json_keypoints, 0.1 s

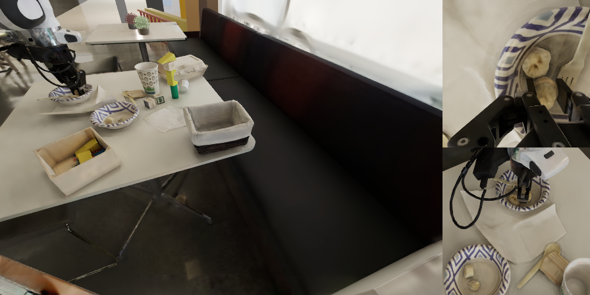R 604 202 35, -1 0 -100, -2 100 0, 29. Camera 113 -508 381, 71 17 -69, 27 -96 3
{"arm": {"points": [605.5, 202.8, 154.7, 604.4, 178.0, 34.8, 603.6, 226.8, 34.6]}}

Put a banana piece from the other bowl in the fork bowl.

{"arm": {"points": [607.4, 202.9, 146.7, 607.3, 178.7, 26.6, 606.6, 227.8, 26.7]}}
